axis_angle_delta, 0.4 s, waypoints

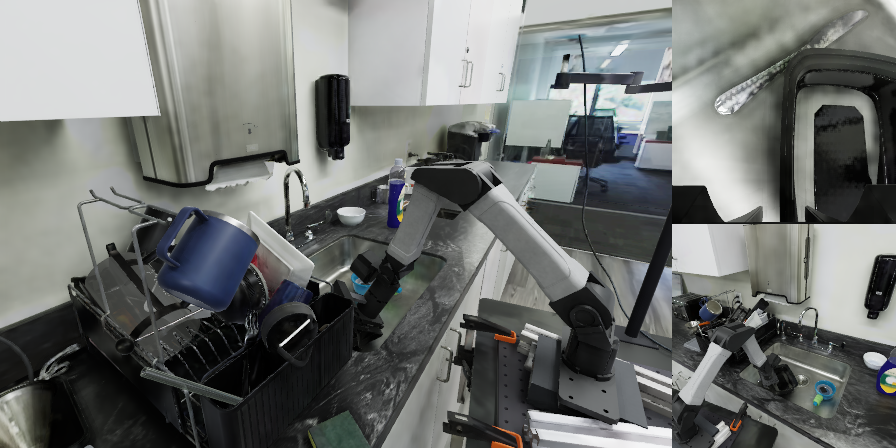R 441 -30 39, 43 31 -85, 78 -61 18, 36. Camera 97 573 620, 53 -77 -35, -82 -57 -1

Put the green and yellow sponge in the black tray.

position: -2.0 0.5 10.1; rotation: 0.18 -0.67 -0.72 6.7; gripper: 3.6
